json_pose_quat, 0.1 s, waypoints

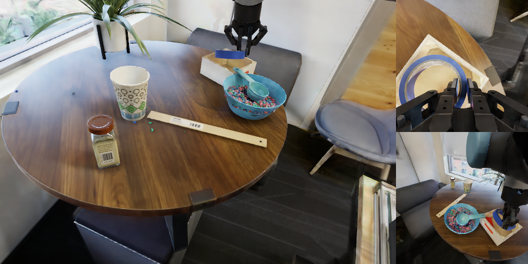R 656 -211 95, -6 -21 -98, -91 -40 14, 14. Camera 426 516 395, 32 -67 -67, -85 -52 11
{"arm": {"position": [0.656, -0.211, 0.095], "rotation": [0.107, 0.835, -0.539, 0.032], "gripper": 0.014}}

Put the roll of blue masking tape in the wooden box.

{"arm": {"position": [0.655, -0.210, 0.058], "rotation": [0.105, 0.838, -0.535, 0.027], "gripper": 0.000}}
